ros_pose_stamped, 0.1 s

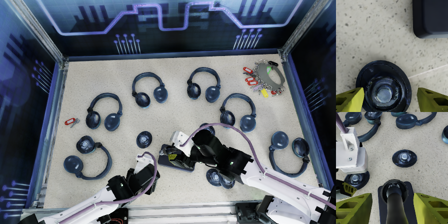R 220 23 152, 29 74 -61, 91 -41 -7, 43. L 147 142 28, 33 -15 -93, -31 -95 4, 58. Camera 38 42 917, 40 0 -92, -4 -100 -1
right_pose: {position: {x: 0.2205, y: 0.0228, z: 0.1515}, orientation: {x: -0.761, y: -0.474, z: -0.354, w: 0.267}}
right_gripper: {position: 0.0434}
left_pose: {position: {x: 0.1466, y: 0.1417, z: 0.0282}, orientation: {x: 0.971, y: -0.153, z: 0.179, w: 0.050}}
left_gripper: {position: 0.0584}

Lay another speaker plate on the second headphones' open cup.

right_pose: {position: {x: 0.2207, y: 0.0226, z: 0.1515}, orientation: {x: -0.761, y: -0.474, z: -0.354, w: 0.267}}
right_gripper: {position: 0.0443}
left_pose: {position: {x: 0.1469, y: 0.1495, z: 0.0184}, orientation: {x: 0.971, y: -0.148, z: 0.185, w: 0.031}}
left_gripper: {position: 0.0592}
